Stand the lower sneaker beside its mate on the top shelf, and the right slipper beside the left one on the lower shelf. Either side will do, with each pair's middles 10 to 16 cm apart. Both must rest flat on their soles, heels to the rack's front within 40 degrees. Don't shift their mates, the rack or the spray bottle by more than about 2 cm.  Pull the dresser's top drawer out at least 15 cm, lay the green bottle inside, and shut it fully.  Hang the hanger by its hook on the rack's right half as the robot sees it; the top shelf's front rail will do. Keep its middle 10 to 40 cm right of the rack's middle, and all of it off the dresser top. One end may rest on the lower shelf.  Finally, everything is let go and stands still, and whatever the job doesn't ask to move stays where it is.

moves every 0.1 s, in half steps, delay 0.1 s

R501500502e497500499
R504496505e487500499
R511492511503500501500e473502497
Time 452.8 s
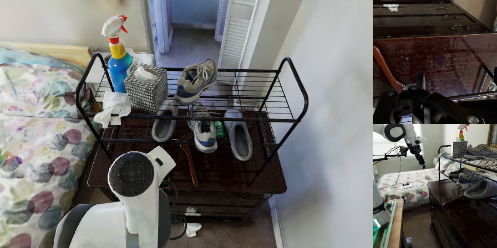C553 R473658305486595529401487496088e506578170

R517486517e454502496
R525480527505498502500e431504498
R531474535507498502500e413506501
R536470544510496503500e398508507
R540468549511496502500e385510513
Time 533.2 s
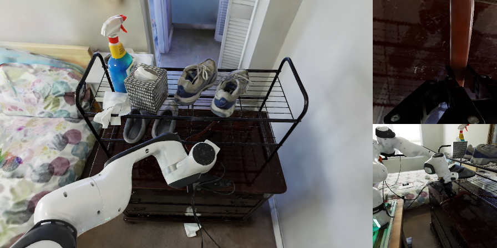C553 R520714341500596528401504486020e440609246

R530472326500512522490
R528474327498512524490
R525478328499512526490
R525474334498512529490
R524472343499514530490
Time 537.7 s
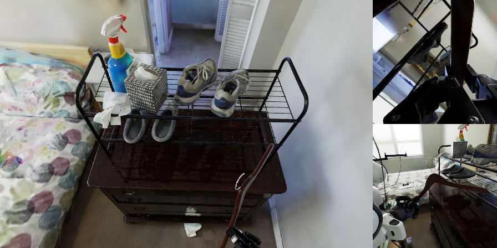C553 R542681277432504573443434451020e537572211

hold
R514500527500498500490
R525502555498494501490
R529502566499492503490
R534506585498490505490
R540510594499490509490
R540512588500492511490
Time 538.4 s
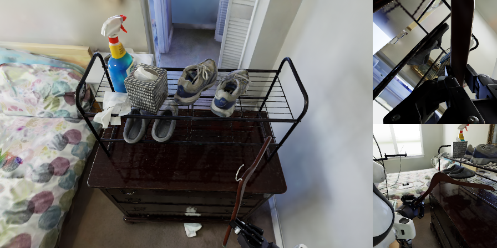C553 R545680284428506569445435448020e539573213

R544512593502492510490
R547512596502494512490
R545512590502496512490
R546512594501494513490
R548512599501494513490
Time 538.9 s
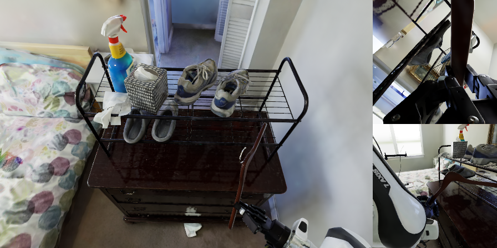C553 R550681298423505563450434444020e549579214

R545510590500494511490
R546510594500494511490
R548512597500492511490
R543514584500494511490
R542516589499492509490
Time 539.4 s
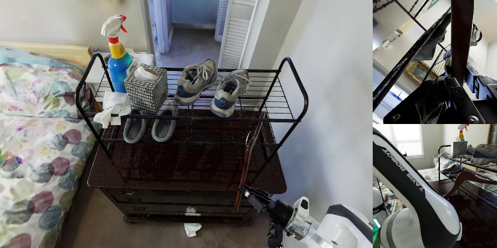C553 R557680313419502559455432442020e559587217

R543518591497492510490
R545520590497492510490
R545520590495492508490
R543524584495494508490
R539528575493496509490
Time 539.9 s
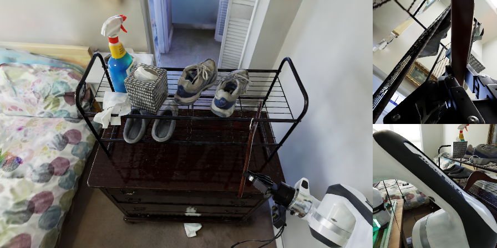C553 R563681327416501554461430440020e568596223

R532526556495500508490
R526536541492502507490
R522542530490504508490
R519540521489504506490
R513540518491504505490
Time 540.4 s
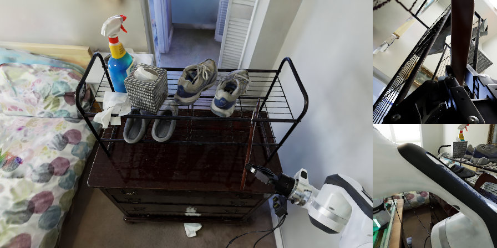C553 R566684334414500552464428441020e572603227

R511538517493504505490
R510538515493504505490
R509532514495504504490
R509532512495504504490
R509534512495502504490
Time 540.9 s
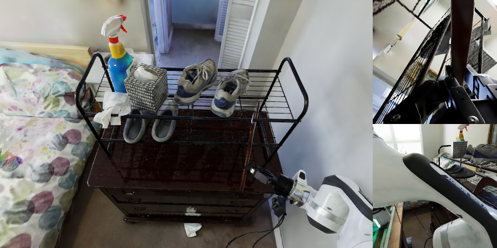C553 R567687335415500552464426443020e574605228

R507536512
R507532512
R508528514
R507522512
R507520512
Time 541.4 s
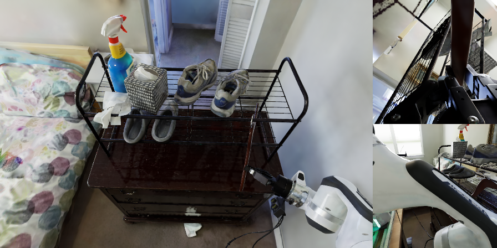C553 R567689335415500552465426443020e575607228

R507518512
R506518511
R505516509
R503512507
R502506506
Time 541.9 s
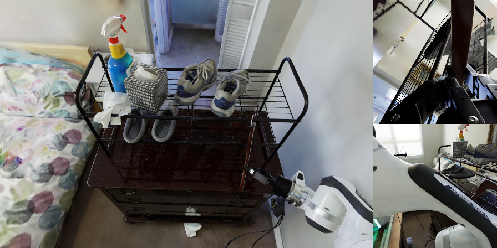C553 R567691336415501553465425444020e575609229

hold
hold
R500496500
R499496498
R497496499
R497496499
R497496499
R499498496
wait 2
